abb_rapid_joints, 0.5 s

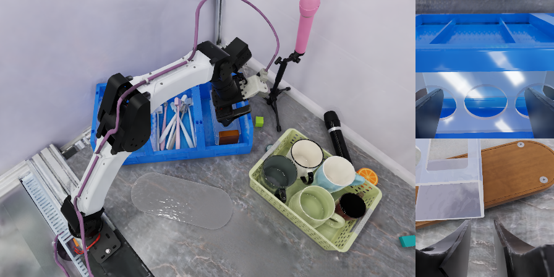R joints -60 78 20 8 -72 -47, 250 -420 72, 92 31 -23, 32 -95 -2, 24. L joints 1 136 123 -61 13 35, 506 292 66, 28 -22 -94, -60 -80 1, 82. Camera 145 -3 767, 32 33 -89, 73 -69 0
T_ROB_R: MoveAbsJ [-59.6,78.0,20.1,8.4,-71.7,-46.8], vmax, fine, tool0;
T_ROB_R: g_MoveTo 24.0;
T_ROB_L: MoveAbsJ [0.5,136.4,123.5,-61.0,12.7,35.5], vmax, fine, tool0;
T_ROB_L: g_MoveTo 81.6;

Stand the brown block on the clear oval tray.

T_ROB_R: MoveAbsJ [-59.4,77.3,20.6,7.3,-72.1,-46.9], vmax, fine, tool0;
T_ROB_R: g_MoveTo 25.7;
T_ROB_L: g_MoveTo 79.4;
